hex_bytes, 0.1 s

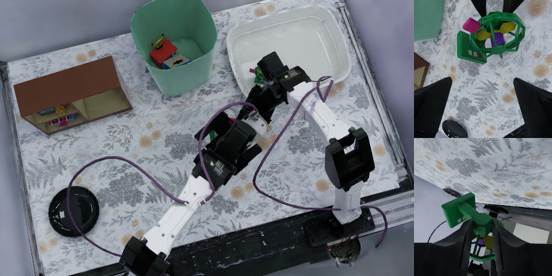R 96 1253 337, -54 82 -20, 75 36 -55, 28. L 37 1181 265, 13 82 55, 71 31 -63, 92. Camera 1387, 0 97 23, 100 0 0

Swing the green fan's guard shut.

800800800800800800FFF7BF82981283A8008D3002
